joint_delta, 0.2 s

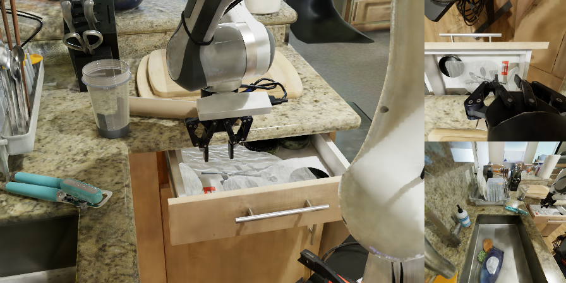R joints -15 15 -5 -138 4 153 10, 467 -177 -5, 1 0 -100, 58 81 1, 51. Camera -72 426 555, 57 -62 -54, -73 -68 0

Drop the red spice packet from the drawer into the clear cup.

R501506499501500502503499
